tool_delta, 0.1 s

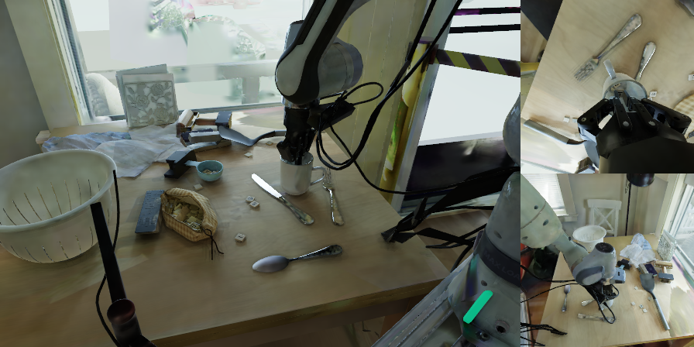R 90 487 791, -1 100 -1, -66 -1 -75, 17. Camera 558, 0 54 84, 100 0 0

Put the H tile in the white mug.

R504501500501500501483
